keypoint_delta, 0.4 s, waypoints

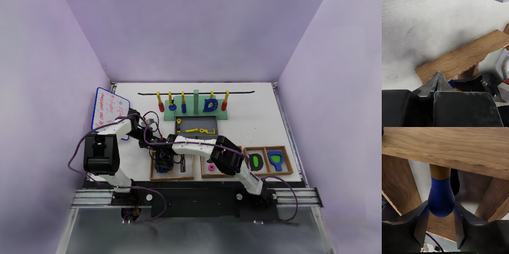R -161 922 296, -30 95 -5, 95 31 3, 35. L -199 896 407, 57 82 2, 82 -57 2, 0. Camera 950, -1 86 52, 100 1 0

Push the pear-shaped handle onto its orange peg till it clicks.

R499498506534511505467489502 L500501501499501500499501500
